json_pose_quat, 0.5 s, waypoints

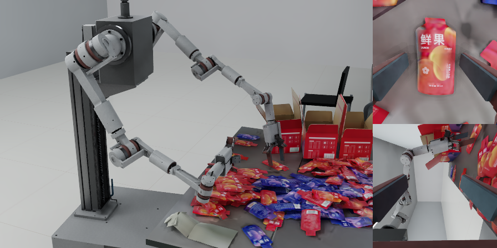R 595 -212 182, 18 98 1, 2 0 -100, 78. L 764 39 15, 21 -16 -96, -61 -79 0, 77. Base. Camera 775 -1812 868, -22 91 -34, 97 24 0
{"right": {"position": [0.595, -0.212, 0.182], "rotation": [0.706, -0.702, 0.058, -0.069], "gripper": 0.078}, "left": {"position": [0.764, 0.039, 0.015], "rotation": [0.043, 0.937, -0.321, 0.127], "gripper": 0.077}, "base": [0.000, 0.000, 0.000]}

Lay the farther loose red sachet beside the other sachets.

{"right": {"position": [0.595, -0.213, 0.180], "rotation": [0.707, -0.701, 0.057, -0.071]}, "left": {"position": [0.766, 0.038, 0.010], "rotation": [0.044, 0.936, -0.324, 0.130], "gripper": 0.045}, "base": [0.000, 0.000, 0.001]}
